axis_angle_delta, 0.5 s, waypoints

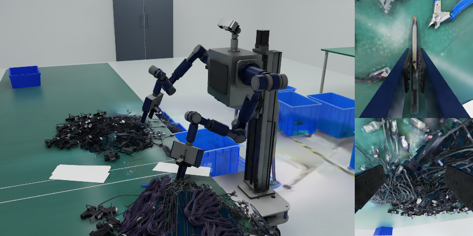R 432 -284 116, 26 -26 -93, 70 71 0, 86. L 445 343 24, 35 20 -92, 50 -87 0, 9. Camera 938 1682 857, -32 -88 -34, -94 34 0

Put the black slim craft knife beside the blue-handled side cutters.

right position: 0.0 0.0 0.0; rotation: -0.87 0.49 -0.12 0.3
left position: -0.1 0.1 -0.7; gripper: 2.6
